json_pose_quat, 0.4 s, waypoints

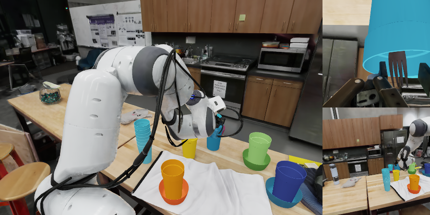R 718 -88 157, 72 -9 -68, 13 99 0, 42. Camera -131 -300 660, 76 48 -43, 51 -86 -5
{"arm": {"position": [0.718, -0.088, 0.157], "rotation": [0.396, 0.059, 0.916, -0.024], "gripper": 0.042}}

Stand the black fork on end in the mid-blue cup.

{"arm": {"position": [0.715, -0.088, 0.198], "rotation": [0.366, 0.061, 0.929, -0.022], "gripper": 0.082}}
